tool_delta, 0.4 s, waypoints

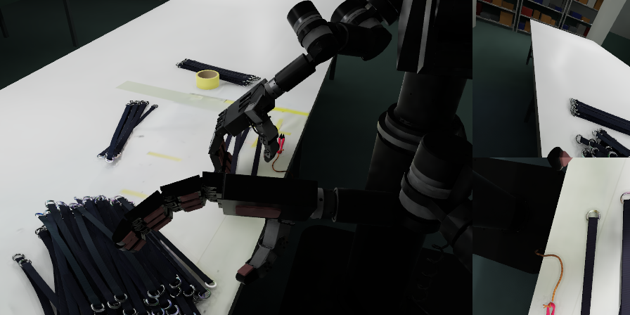R 61 596 865, -23 64 -74, -24 70 68, 104, tips -35 86 167, 34 195 215, 30 222 191, 29 242 160. L -20 495 410, -54 82 20, 75 35 57, 122, tips -34 -91 164, 69 -223 214, 65 -250 188, 62 -267 155. Camera 704, 0 57 82, 100 0 0

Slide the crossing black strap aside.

R487506515500499499501t500500500i499500500m500500500r500500500 Lt500500500i500500500m500500500r499500500
